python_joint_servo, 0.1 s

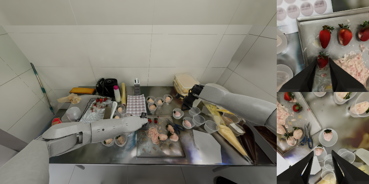R joints -73 -52 90 76 -28 -47 53, 675 -315 170, 9 15 -98, 86 -51 0, 51. L joints 58 31 -94 -88 118 23 -56, 578 27 23, 34 -6 -94, -15 -99 1, 35. Torso joints -176. Base. Camera 151 61 780, 77 1 -64, 1 -100 0
right.servo_j([-1.276, -0.913, 1.578, 1.335, -0.484, -0.828, 0.928])
right.gripper.move(0.051)
left.servo_j([1.006, 0.546, -1.634, -1.533, 2.053, 0.406, -0.970])
left.gripper.move(0.035)
torso.move(-0.176)
base.move(0.000, 0.000, 0.000)

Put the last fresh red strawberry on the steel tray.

right.gripper.move(0.052)
left.servo_j([1.006, 0.547, -1.633, -1.535, 2.059, 0.406, -0.980])
base.move(0.000, 0.000, 0.001)
